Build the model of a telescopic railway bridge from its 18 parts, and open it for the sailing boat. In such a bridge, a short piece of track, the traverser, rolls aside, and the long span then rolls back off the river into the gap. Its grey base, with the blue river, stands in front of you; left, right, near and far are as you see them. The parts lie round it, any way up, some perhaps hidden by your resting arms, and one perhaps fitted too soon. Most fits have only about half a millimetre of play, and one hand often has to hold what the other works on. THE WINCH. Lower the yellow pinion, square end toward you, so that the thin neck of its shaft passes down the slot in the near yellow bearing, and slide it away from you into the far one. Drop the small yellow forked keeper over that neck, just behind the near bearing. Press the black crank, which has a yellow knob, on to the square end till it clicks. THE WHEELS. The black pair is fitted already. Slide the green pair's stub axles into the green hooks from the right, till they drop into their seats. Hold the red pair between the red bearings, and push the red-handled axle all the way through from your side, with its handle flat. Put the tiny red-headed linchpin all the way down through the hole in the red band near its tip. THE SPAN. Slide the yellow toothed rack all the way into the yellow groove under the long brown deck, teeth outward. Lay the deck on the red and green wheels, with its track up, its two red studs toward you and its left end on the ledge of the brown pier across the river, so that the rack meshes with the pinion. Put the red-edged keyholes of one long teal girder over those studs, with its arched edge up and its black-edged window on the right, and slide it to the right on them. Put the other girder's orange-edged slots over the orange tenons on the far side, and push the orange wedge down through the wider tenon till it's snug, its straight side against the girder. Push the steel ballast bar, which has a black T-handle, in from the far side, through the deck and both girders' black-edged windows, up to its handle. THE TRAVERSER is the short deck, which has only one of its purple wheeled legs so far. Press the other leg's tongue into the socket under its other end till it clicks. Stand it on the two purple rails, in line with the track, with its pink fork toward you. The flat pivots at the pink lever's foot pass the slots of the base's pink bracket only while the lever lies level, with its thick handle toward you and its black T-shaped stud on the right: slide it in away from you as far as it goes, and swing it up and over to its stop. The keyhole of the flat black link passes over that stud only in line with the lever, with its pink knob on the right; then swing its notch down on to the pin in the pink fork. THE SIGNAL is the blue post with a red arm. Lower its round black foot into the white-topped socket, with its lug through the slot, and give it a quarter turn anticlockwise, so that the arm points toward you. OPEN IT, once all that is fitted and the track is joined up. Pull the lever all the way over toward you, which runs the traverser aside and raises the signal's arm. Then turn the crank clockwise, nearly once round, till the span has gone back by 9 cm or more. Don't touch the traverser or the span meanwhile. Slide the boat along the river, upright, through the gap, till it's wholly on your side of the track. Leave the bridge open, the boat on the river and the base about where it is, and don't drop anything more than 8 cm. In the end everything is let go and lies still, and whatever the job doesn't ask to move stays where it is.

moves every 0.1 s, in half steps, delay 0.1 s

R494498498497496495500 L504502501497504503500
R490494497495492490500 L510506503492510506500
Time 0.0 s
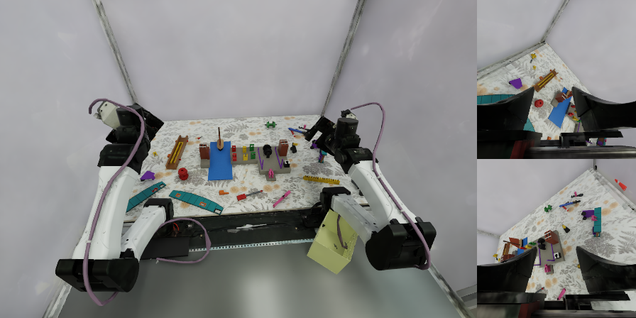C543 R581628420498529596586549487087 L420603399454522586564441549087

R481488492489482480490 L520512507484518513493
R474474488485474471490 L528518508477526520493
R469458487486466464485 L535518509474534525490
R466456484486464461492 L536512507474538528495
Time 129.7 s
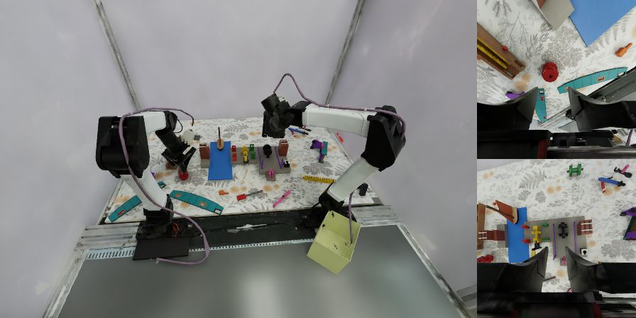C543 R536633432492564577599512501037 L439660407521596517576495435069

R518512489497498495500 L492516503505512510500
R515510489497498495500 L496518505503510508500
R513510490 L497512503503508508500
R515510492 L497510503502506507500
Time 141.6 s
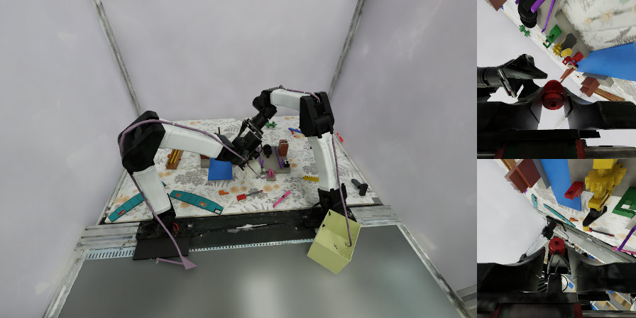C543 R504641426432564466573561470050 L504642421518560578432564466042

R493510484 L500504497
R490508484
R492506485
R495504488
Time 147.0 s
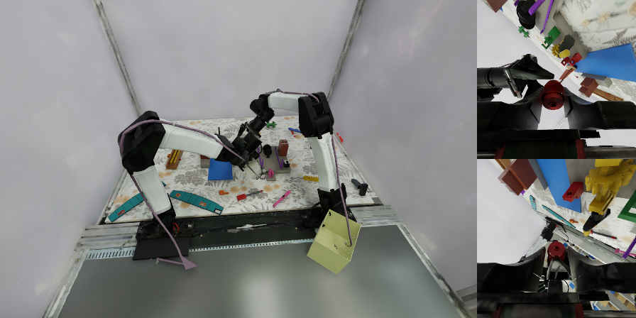C543 R502644424432565465573560469049 L504643420518561577431564465042

R497504500
R497506500
R498506499
R498504499
R498504499
R500504497
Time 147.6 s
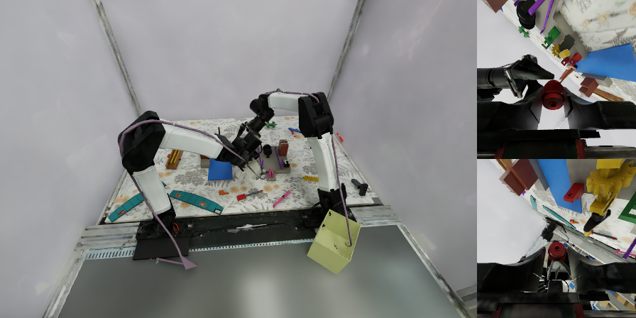C543 R502644424432565466573560469049 L504643420518561577431564465042

R500504497
hold
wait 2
R501502498500500500460
R501502498500500500460
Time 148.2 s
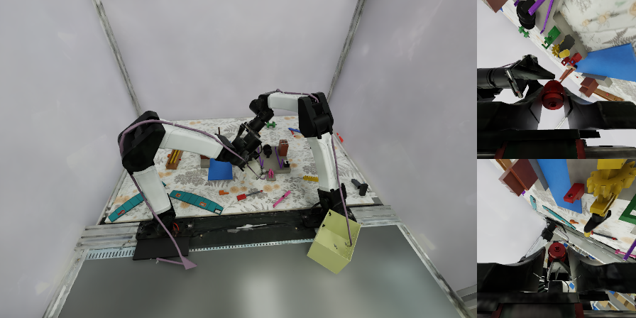C543 R502644424432565466573560469038 L503643420518561577431564465042

R501500498500500500462
R501500498499500502466
R501500498499500502466
R501500498499500502466
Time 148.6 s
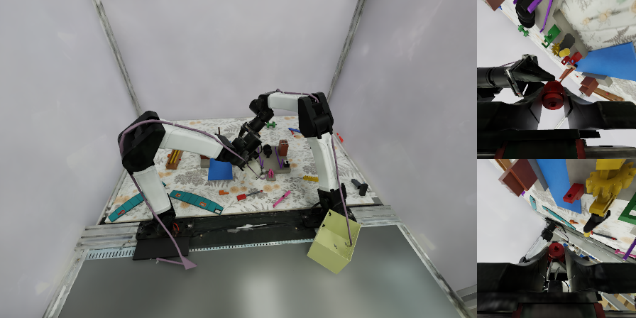C543 R502644424432565466574560469035 L503643421517561577431564465042

hold
hold
hold
hold
hold
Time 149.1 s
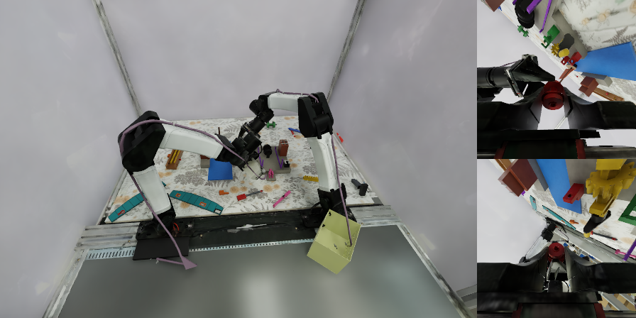C543 R502644424432565465573560469035 L503643420517561577431563465042

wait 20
L502498501498500499515
L502498501500500500515
L502498501500500500515
hold
L493502499
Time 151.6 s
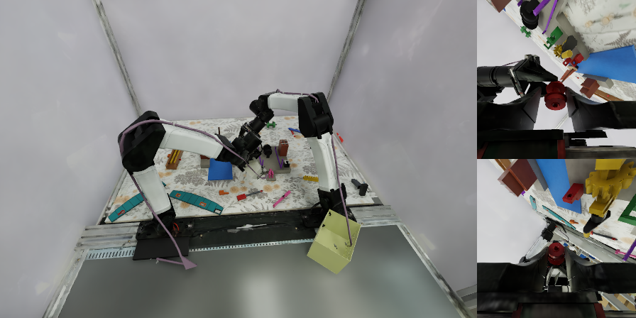C543 R502644424432565465573560469035 L505642421520560577433566466056

L491504498
L491504498
L491504498498500506500
L491504498
L493504499
L496502499
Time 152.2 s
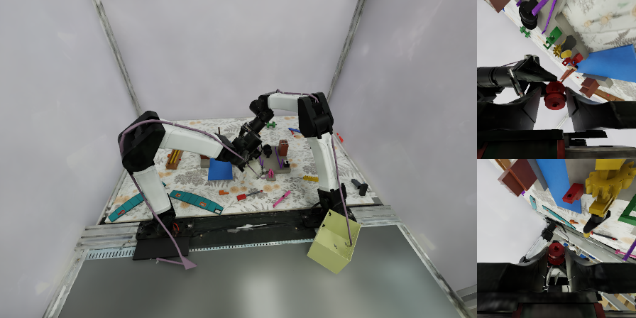C543 R502644424432565465573560469035 L504643420519561577432564466056

hold
hold
hold
hold
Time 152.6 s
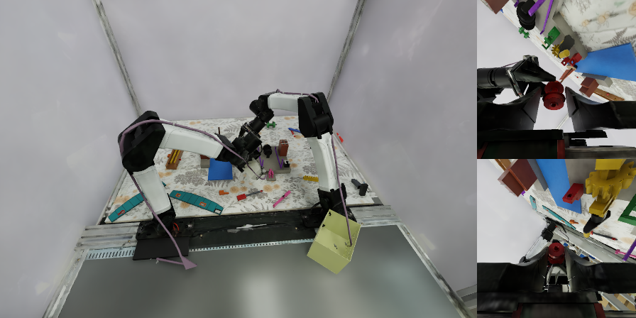C543 R502644424432565465573560469035 L504643420518562577431563466056

R495496509498504499490 L498494493
R493494518496506499490 L496488486
R487492531493510499490 L491476471
R479492543490512499490 L485462459
R475498547486514498490 L482454447501496493500
R477504546481516494490 L476454445499492489500
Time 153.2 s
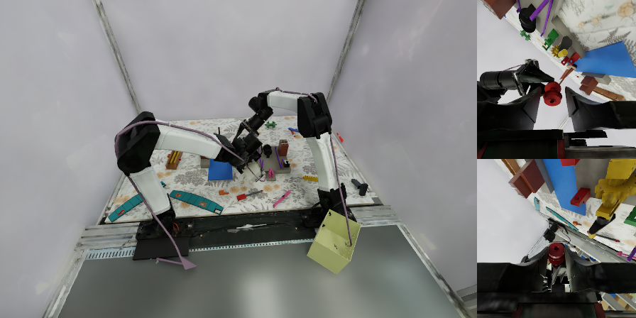C543 R499642429430564468571562468035 L504640415520562576429563468056

R474504552481516494490 L476472451492486475500
R470500559481518494490 L477492456487484465500
R467500566490516494490 L477512465481482455500
R467504569494516492490 L481532470478482449500
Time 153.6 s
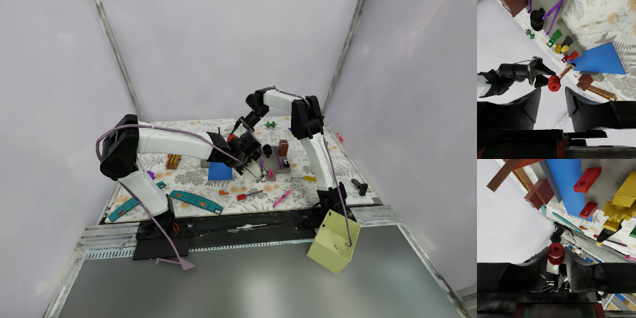C543 R494642438428563471569561462035 L503634408526561575439570464056

R482510558506512484490 L483552467472484450500
R498516546518508476490 L495556466470486446500
R516528527527502468490 L502552467469486441500
R526536519534496463490 L503548469468486439500
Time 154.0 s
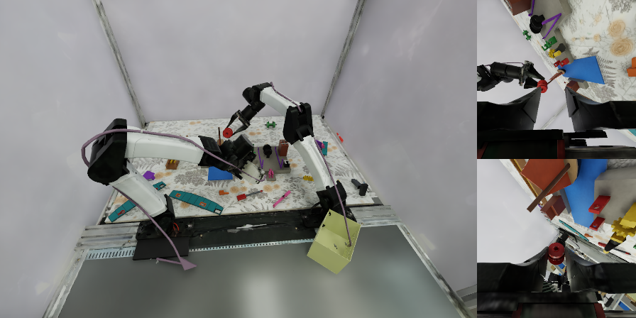C543 R491640447428567479569563465035 L500641403534564569455575452056

R527544515541488464490 L506546468468486439495
R524544512547480467490 L506546468466486439495
R518546510547474469490 L507546467464486440495
R518540510550470472490 L507546467463486442500
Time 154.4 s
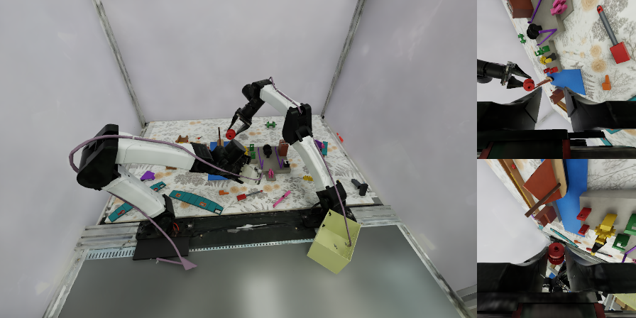C543 R494644448439578487579559480035 L499647398545564562476576440052

R516536512546472474490 L509544465460486442500
R515536516544476477490 L509544465460486442500
R511540518536482483490 L510544464459486444500
R507546519530488489490 L510544461458486445500
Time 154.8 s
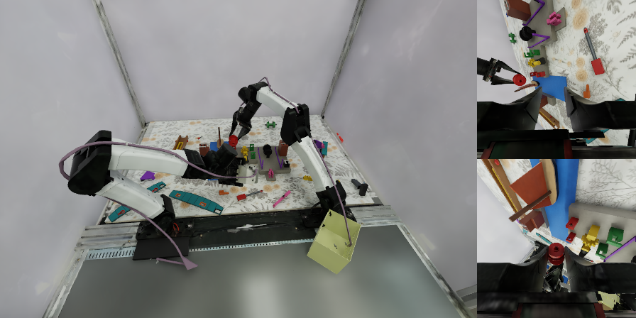C543 R496652447449585490586551498035 L498653393555563555496568427051

R500534521525494495490 L510542461456486447500
R495522525524498500490 L510540461456486447500
R491500526524498502490 L510538461455486448500
R490486523521500503490 L511538459452488448500
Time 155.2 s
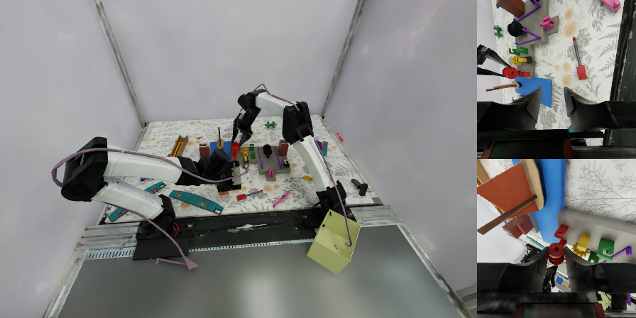C543 R497661447451587491587550501035 L497660388564561548513553416051

R492476522520500501490 L511536459451488450500
R494476519518500500490 L511536459449488451500
R497478513515500497490 L512532458451488455500
R497478513515500497490 L511528462456488459500
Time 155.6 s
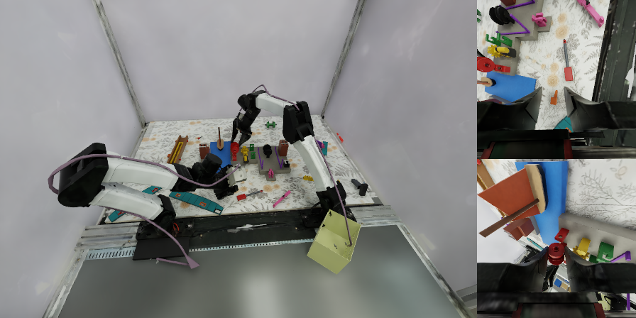C543 R497660448450586493586550503035 L497666383571559540527530408051

R497480510514500499490 L512520468463490463500
R495482509510500501490 L511516475468490467500
R498490506 L513512479472492471500
L513510482472492474500
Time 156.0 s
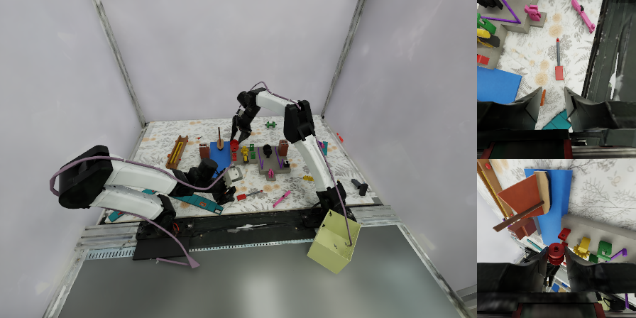C543 R496656450450586499586550507035 L497669380575555535534513407051

R502510501 L516512487480496480500
R500510500 L515514492485498484500
R500508500 L517514496489500488500
R500508500 L512508495493500489500
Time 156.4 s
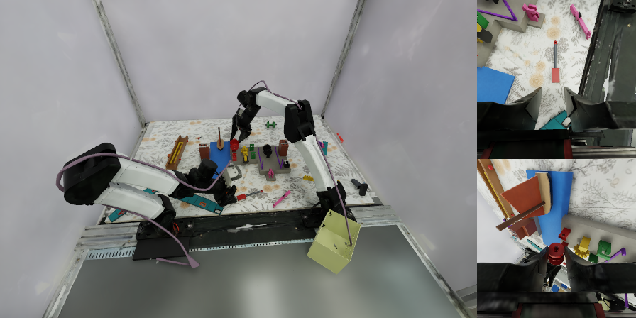C543 R496656450450587499586550507035 L499671379577554533536504407051

R500508500 L508504497495498490500
R500508500 L504500495498498490500
R500508500 L502502494497500492500
R500508500 L501504493495500493500
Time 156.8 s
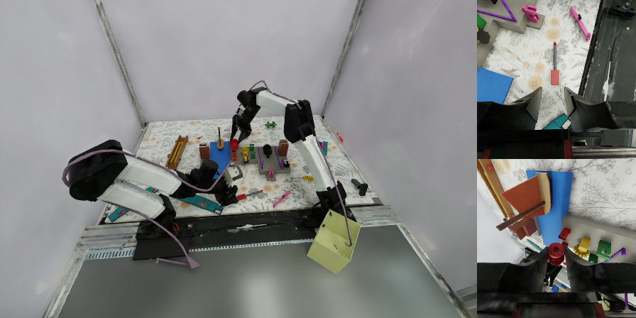C543 R496656450450587499586550507035 L500671379578553533537504407051

R500508500 L498506493497500495500
R500506500 L498506493497500495500
R500508500 L500504494
R500506500
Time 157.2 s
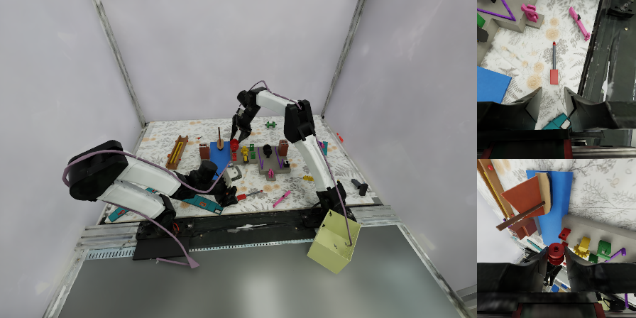C543 R496657450450587499586550507035 L500672378579552532537502407051

R500506500
R500504500
hold
hold
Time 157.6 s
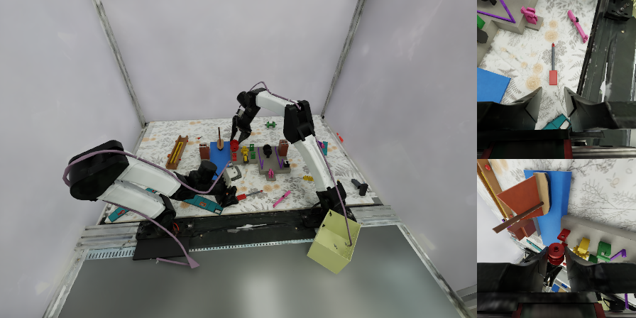C543 R496658450450587498587549506035 L500671378580551532537501407051

L497504500
L497504500
L499502502
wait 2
L503504503
L506506505
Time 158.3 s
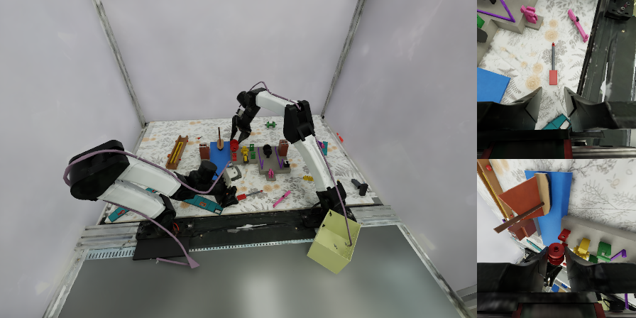C543 R496657450450587499586550506035 L500672378580551532537501407051

L516512509
L524508512
L529502515
L529488515507500492500
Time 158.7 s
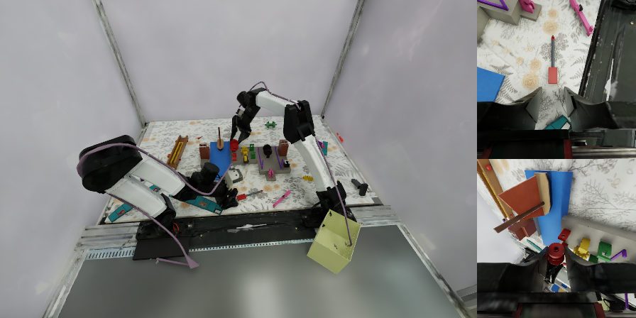C543 R496657450450587498586550506035 L501676379578554531537500407051

L526490512504500495500
L525494511
L526498512
L523498510
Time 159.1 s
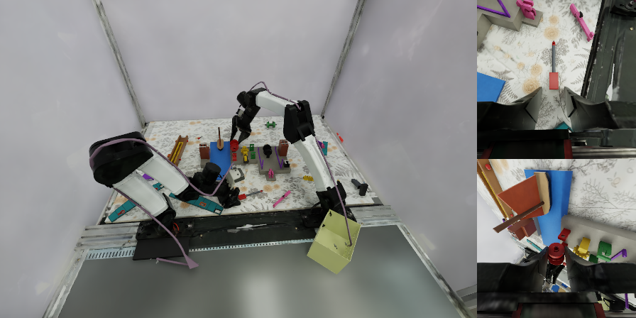C543 R496657450450587498587550506035 L503676380580552531537500407051

L519500508
L516502506
L515502505
L511502502
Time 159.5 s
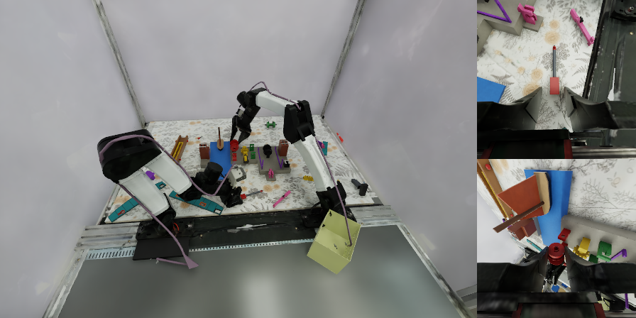C543 R496657450450587498587550506035 L505676381580550532537500407051

L507504501
L506504500
L504504501
L504504501
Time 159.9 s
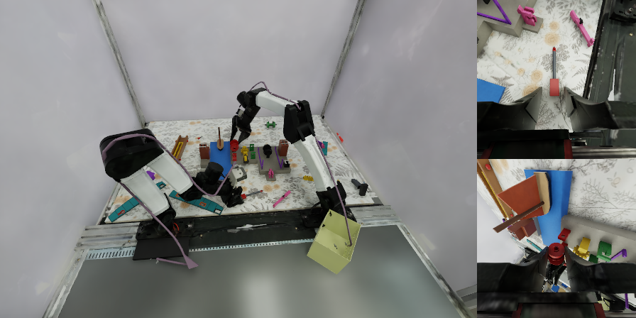C543 R496657450450587498587550506035 L506676381581550532537500407051

L504502501
hold
hold
L497504500
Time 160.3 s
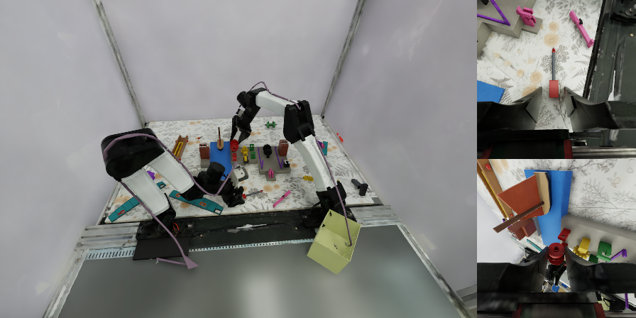C543 R496657450450587498587550506035 L507676381580551532537500407051

L497504500
L497504500
L497504500
L497504500
L497504500
L497504500
L497502500
L497502500
L497502500
L497502500
L497502500
L497502500
hold
L498502499500500500460
L498502499500500500460
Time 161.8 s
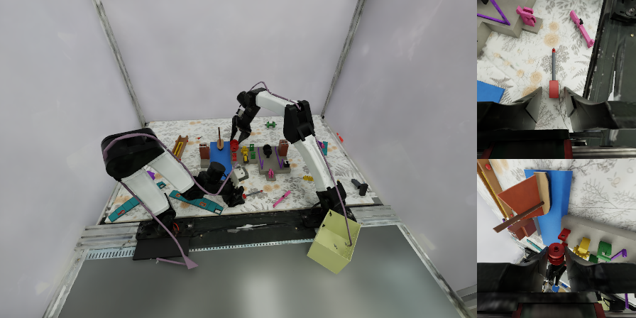C543 R496657450450587498586550506035 L507676381580551531537500407041

L497502500502500501460
L497502500502500501481
L497502500500500500481
L497502500502500501481
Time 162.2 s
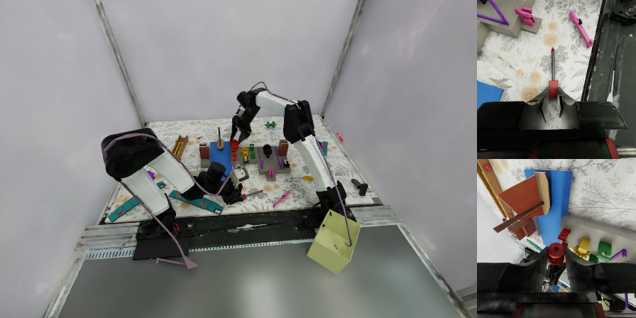C543 R496657450450587498586550506035 L507676381580551531537500407019

hold
L497502500
L497502500
L497502500
L497502500
L497502500
L497502500
L497502500
L497494500
L497484500
L497470503499494502490
L499454504496488499490
L504450514493476496490
L509448523491464492490
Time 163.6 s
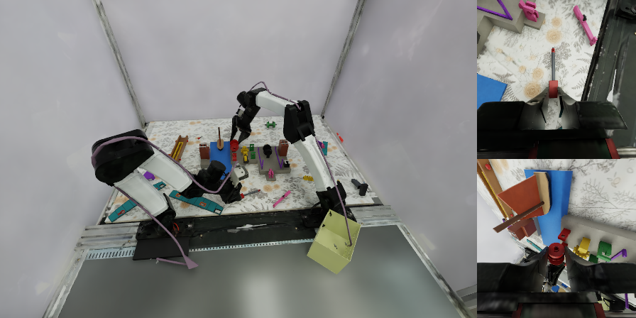C543 R496657450450587498586550506035 L504674382575556535542500409019

L511452530489454491490
L507456535489446491490
L506456539491442489490
L506452542493440489490
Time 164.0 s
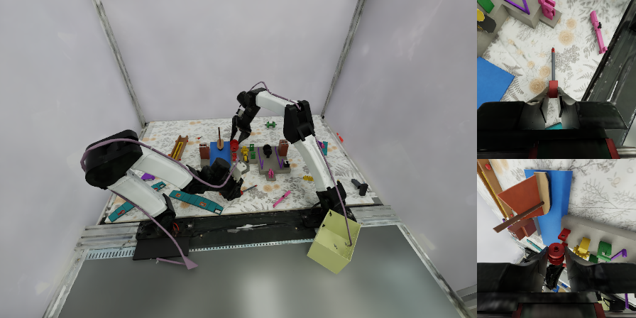C543 R496657450450587498586550506035 L503672384564562546560498420019

L505454544496440489490
L503460542498438490490
L499470541498438493490
L495478540498438496490
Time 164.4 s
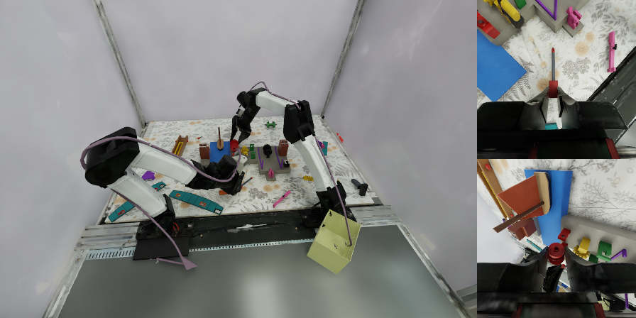C543 R496657450450587498586550506035 L502669389548564560580497439019

L493478542503436497490
L495476543507436495490
L493474544511436496490
L491474545515438495490
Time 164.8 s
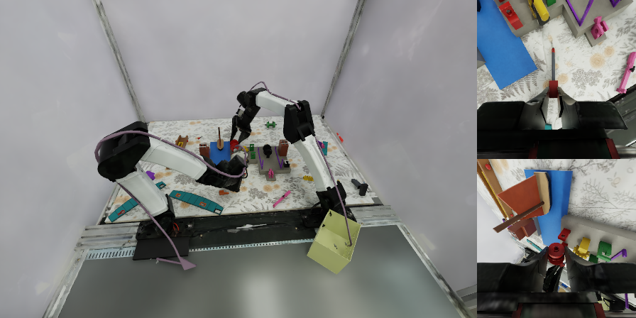C543 R496657450450587498586550506035 L500669393526566570593502463019

L491472548521438494490
L492472549525440492490
L496474539522454490490
L497472537522464487490
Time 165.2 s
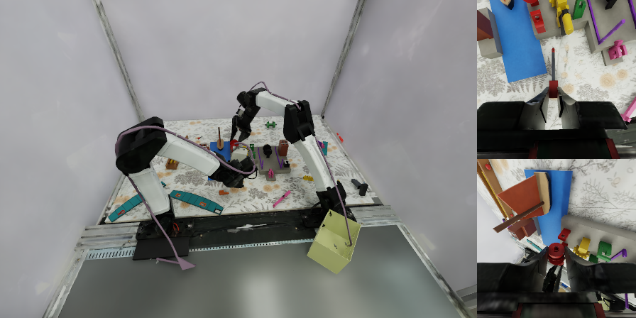C543 R496657450450587498586550506035 L499668399505561579599507488019

L497470534523470485490
L504470535523474485490
L510472535520476486490
L511474533517484486490
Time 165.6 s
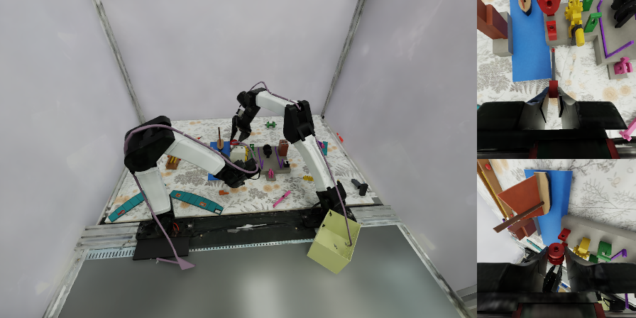C543 R496657450450587498586550506035 L497667402497556583600506500019

L511476533513488488490
L510478535512492489490
L512478532510492488490
L516476527512494486490
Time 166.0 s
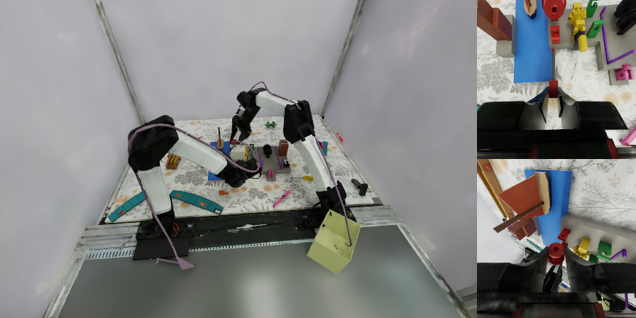C543 R496657450450587498586550506035 L496667404494555583600506503019

L519476521512496486490
L519476521512498486490
L519476521510498488490
L517476520510498488490
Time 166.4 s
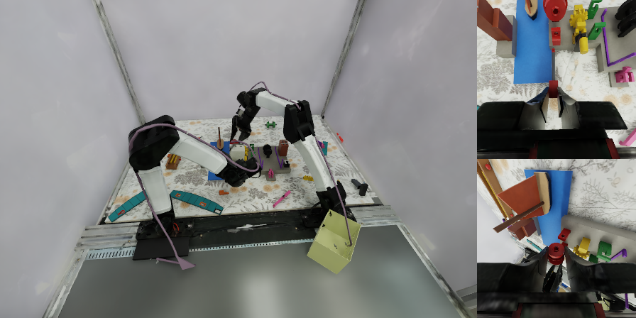C543 R496657450450587498586550506035 L497667404495554584600505503019

L514478517509496489490
L510482513507498492490
L508486509505498494490
L505490504
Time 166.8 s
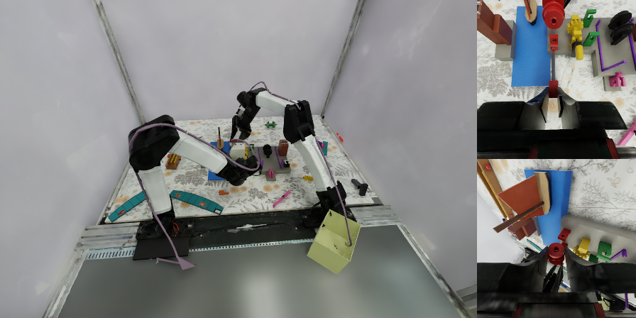C543 R496657450450587498586550506035 L498665406495552586600501505019

L502494501
L501496498
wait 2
L502498501
L500498503
L499498507
L499500510
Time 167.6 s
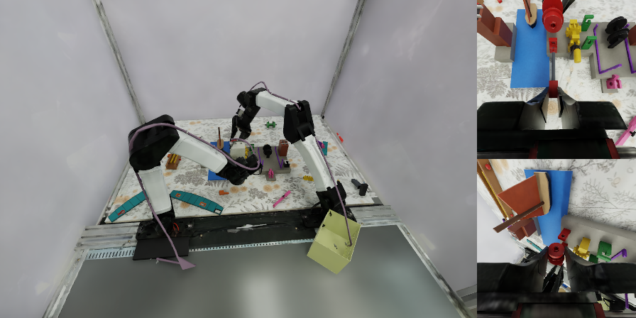C543 R496657450450587498586550506036 L499664407495551586600501505019

L500500513
L502500513
L504502514
L505502512
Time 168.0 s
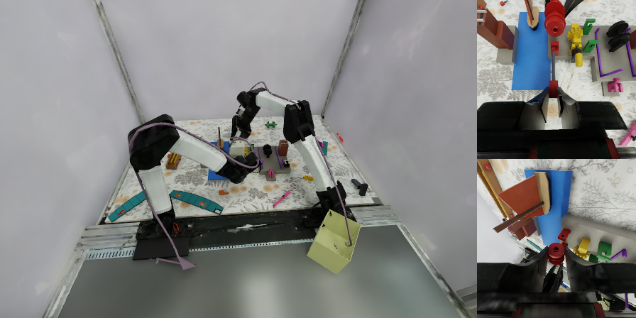C543 R496657450450587498586550506036 L498664409494550586600501506019

L507504511
L507504511
L508504512
L508504512
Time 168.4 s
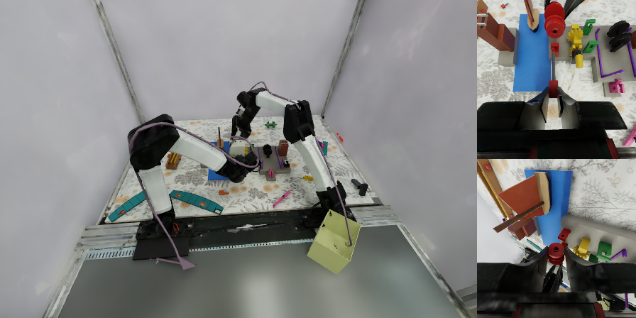C543 R496657450450587498586550506036 L498664409494550586600503505019

L508504512498500493490
L506504508
L505504507
L503504505
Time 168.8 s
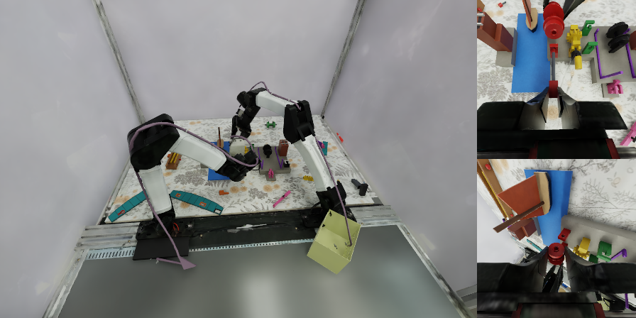C543 R496657450450587498586550506036 L498664410495551586600501505019

L503504505
L503504503
L503504503
L503504500
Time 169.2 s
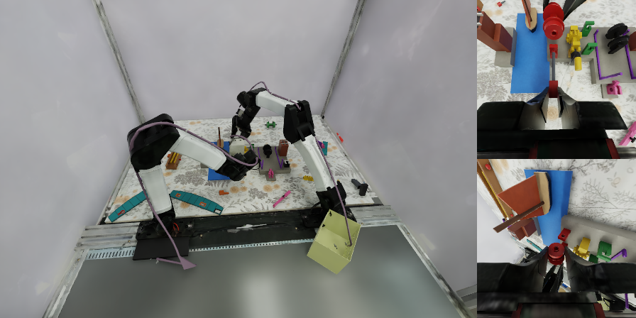C543 R496657450450587498586550506036 L498664411496551586600500505019

hold
hold
hold
hold
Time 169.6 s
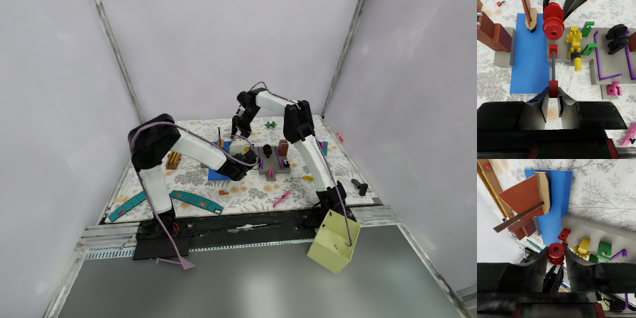C543 R496657450450587498586550506036 L498664411496551586600500505020

R500506497500500497490
R500510497498502493490
R500516497498502490490
R500522497499502486490
R501530496499502486490
R502546491494500482490
R503554490493500481490
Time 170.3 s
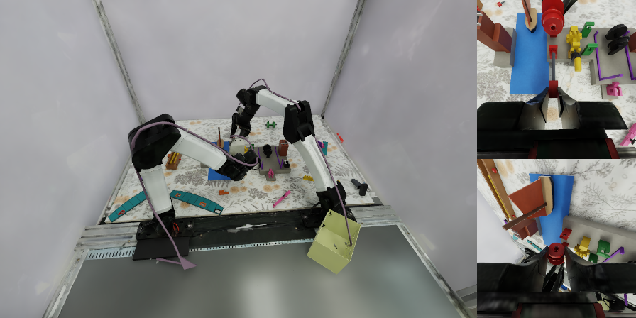C543 R496655451451587501587549507036 L498664411495551586600500505020

R502552491493502484490
R503544490495502485490
R503534490495502488490
R503532490493500489490
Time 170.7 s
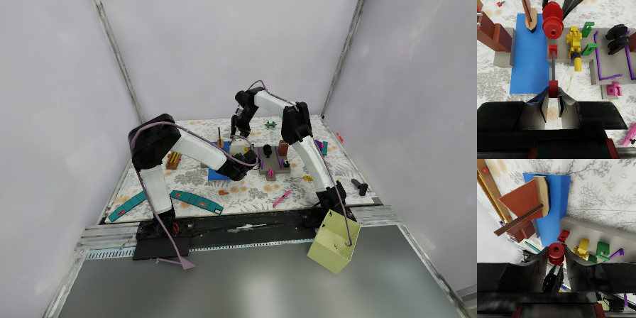C543 R496658451454589501589546507036 L498664411495551586600500505020

R503532490495500490490
R502530491495500490490
R501530493495500490490
R501526493495500493490
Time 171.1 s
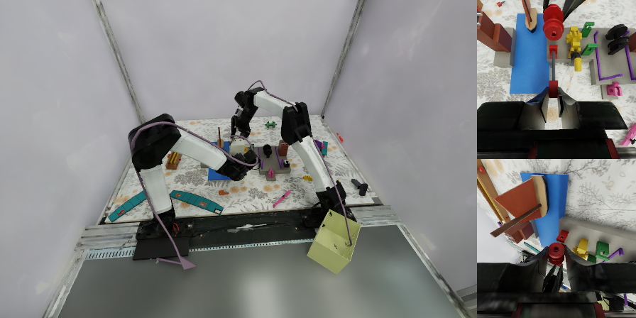C543 R496660450456590500590543507036 L498664411495551586600500505020

R501516496
R501510498
hold
hold
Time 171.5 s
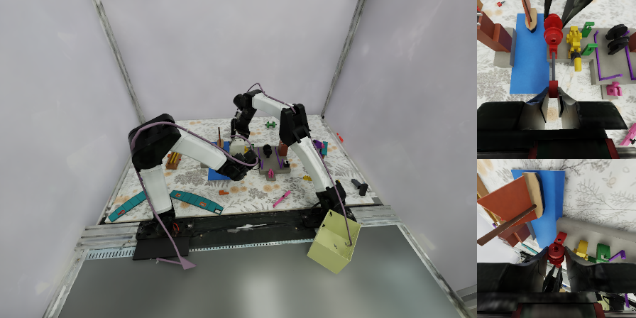C543 R496662450458591498591542506036 L498664411495551586600500505020

hold
R503502500
R501504498
hold
hold
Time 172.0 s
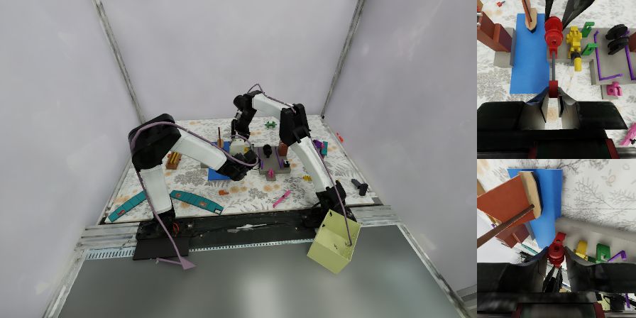C543 R496663449459591498591541505036 L498664411495551586600500505020

R500496500
R499492502
R500490500
R500488500
